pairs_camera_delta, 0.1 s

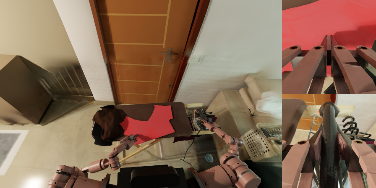R 574 227 1211, -10 -27 96, 99 -8 7, 24. L -35 362 1129, 46 -9 88, 80 47 -38, 0. Camera 1129, -1 -63 -78

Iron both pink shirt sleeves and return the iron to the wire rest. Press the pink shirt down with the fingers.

R: rotation rx=-0.1 ry=-0.1 rz=+0.0 grip=-24 | L: position x=-1 y=+4 z=+2 rotation rx=-1.0 ry=-0.6 rz=-0.3
